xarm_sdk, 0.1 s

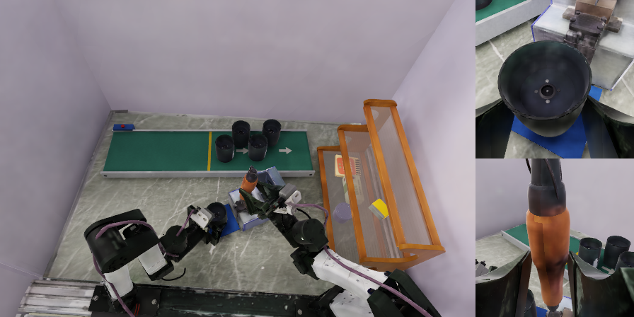R 275 -45 270, 65 68 34, 72 -69 0, 37. L 262 57 55, 79 -59 -15, -60 -80 1, 69. Camera -101 -22 985, 54 2 -84, 6 -100 2
right.set_servo_cartesian([275.4, -45.3, 269.6, 0.7, -70.4, -134.2])
right.set_gripper_position(355)
left.set_servo_cartesian([262.1, 57.2, 54.6, 176.1, -81.4, -32.8])
left.set_gripper_position(657)

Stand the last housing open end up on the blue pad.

right.set_servo_cartesian([273.0, -43.2, 269.4, 1.1, -70.1, -134.3])
right.set_gripper_position(195)
left.set_servo_cartesian([257.6, 55.6, 52.7, 179.5, -81.1, -37.3])
left.set_gripper_position(525)
